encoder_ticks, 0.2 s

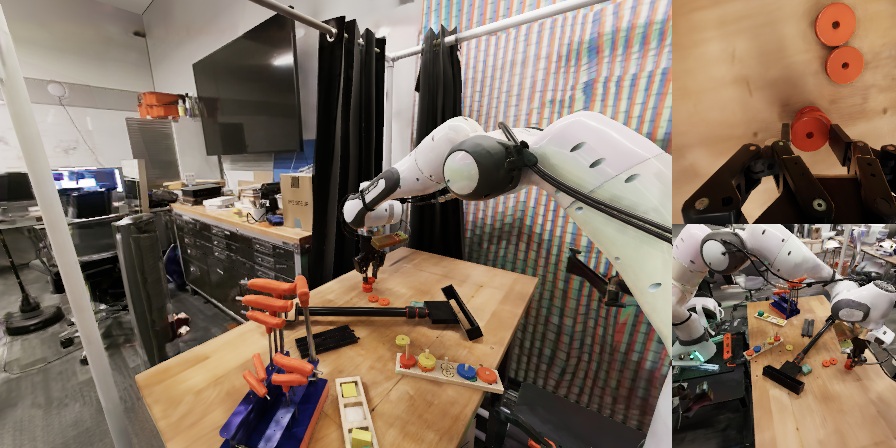R joints -14 45 -9 -79 8 124 -14, 689 -263 51, 0 -1 -100, 18 98 -1, 35. Camera 140 457 474, 68 -69 -24, -71 -70 -2
1887,2560,1945,1152,2136,3464,1886,35

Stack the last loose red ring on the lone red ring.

1886,2573,1951,1173,2141,3450,1884,0
